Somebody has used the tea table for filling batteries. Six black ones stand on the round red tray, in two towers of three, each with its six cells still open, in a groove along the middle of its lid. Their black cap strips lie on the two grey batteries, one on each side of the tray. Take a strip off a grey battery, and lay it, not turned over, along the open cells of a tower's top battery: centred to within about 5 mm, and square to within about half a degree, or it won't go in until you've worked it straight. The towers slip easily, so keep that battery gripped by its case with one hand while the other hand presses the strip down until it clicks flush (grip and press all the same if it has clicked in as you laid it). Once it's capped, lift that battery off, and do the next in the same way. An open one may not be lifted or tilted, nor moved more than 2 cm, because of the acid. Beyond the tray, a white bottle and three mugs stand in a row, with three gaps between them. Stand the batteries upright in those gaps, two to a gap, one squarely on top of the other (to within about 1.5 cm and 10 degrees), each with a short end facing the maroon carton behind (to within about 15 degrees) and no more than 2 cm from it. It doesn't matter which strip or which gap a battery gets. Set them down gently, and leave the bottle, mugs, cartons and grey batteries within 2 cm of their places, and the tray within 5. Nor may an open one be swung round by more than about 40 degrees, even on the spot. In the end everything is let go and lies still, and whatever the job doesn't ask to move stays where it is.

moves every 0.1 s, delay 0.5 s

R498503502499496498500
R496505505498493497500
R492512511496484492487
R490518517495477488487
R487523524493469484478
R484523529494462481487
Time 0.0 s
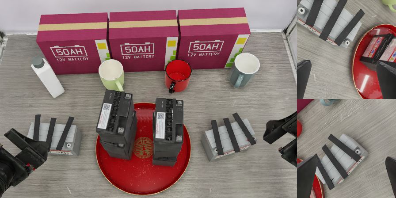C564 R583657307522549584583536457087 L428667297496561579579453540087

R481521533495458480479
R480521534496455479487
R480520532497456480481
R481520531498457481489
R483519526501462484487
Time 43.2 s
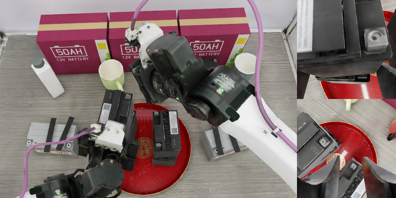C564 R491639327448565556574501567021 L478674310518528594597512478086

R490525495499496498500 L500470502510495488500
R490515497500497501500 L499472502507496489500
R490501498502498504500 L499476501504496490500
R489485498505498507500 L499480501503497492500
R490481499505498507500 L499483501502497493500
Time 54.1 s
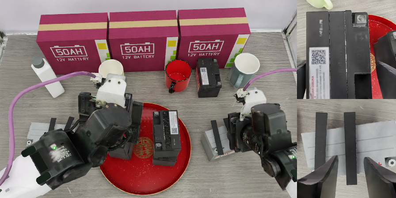C564 R561688316487574566598501519032 L480660319514558580598502481086

R501501503 L501498501501500499484
R501501502 L501498501
R501499502 L501498501
L503487504504499496490
L505477507507498493490
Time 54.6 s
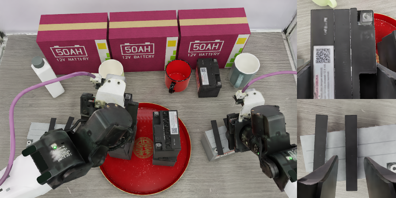C564 R560688318485572568598501520032 L479660319512558581598504482071

L506467509509498491490
L506457511511497490490
L506454510510498491490
L505451508509498492490
L504452507508499493490
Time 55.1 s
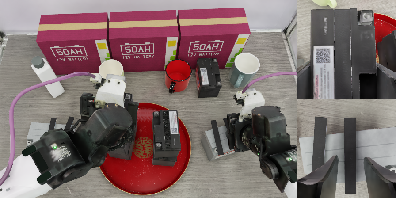C564 R560688318484571569598501521032 L479660319512558581598504482071

L503454505507499494490
L503458505507500494490
L504462505506500494490
L505463506508500493490
L505462508509499492490
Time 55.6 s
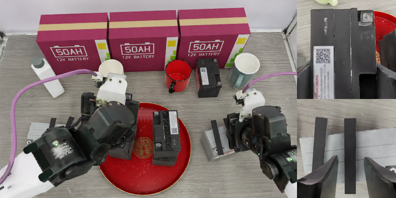C564 R560688318484571569598501521032 L478660318510562578598507482071

L506462509511499491490
L506462510511499490490
L506462510511499490490
L506462510511499490490
L507462510511499490490
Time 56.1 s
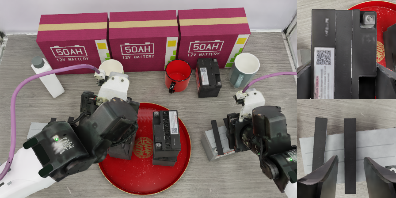C564 R560688318484571569598501521032 L478660317508566575598510481071

L507463511511499490490
L508465512512499490490
L507471511511498490490
L506478509509498492490
L504483508508498493490
L504487508507498495490
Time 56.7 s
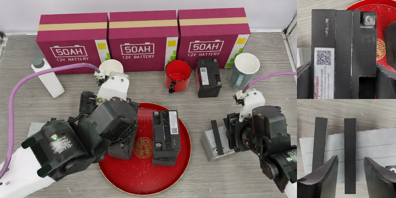C564 R560688318484571569598501521032 L477658316508566575597510480071

L504490507506498495490
L504493506504498496490
L504497504502499497490
L505499503
L506499502
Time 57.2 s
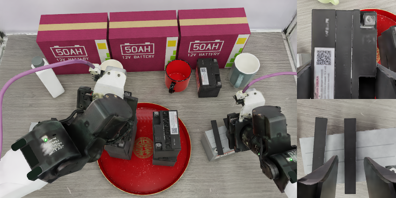C564 R560688318484571569598501521032 L478652318512560579598506481071

L505499502
L505499502
L505499503
L505499502
L505499502
